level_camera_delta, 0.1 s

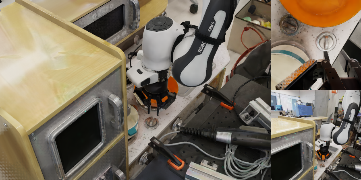R 62 842 734, 1 100 1, 97 0 -23, 26. Camera 991, 0 71 70, 100 0 0

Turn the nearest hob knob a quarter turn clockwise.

R493507506499496501500
